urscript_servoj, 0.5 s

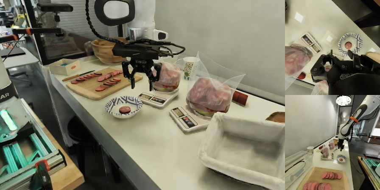R joints -9 8 -18 -144 7 152 -63, 411 -210 121, -1 2 -100, -50 87 2, 66. Camera 1 -667 416, 59 66 -47, 73 -68 -3
servoj([-0.1567, 0.1321, -0.3077, -2.5173, 0.1177, 2.6463, -1.0933])
rq_move(64)

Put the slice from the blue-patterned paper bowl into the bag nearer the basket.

servoj([-0.0900, 0.2123, -0.1927, -2.7213, 0.1910, 2.9429, -1.0042])
rq_move(58)
